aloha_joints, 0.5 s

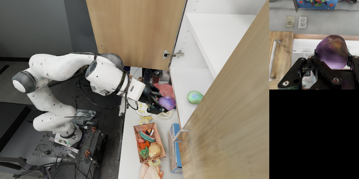R joints -57 -20 46 -104 36 143 -29, 668 -21 577, 82 4 -58, -7 100 -3, 57. Camera 573 -356 1057, -8 65 -76, 99 12 0
[-0.997, -0.343, 0.796, -1.822, 0.623, 2.496, -0.506, 0.64]

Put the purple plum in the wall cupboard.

[-1.045, 0.177, 1.091, -1.471, -0.174, 2.542, 0.023, 0.20]
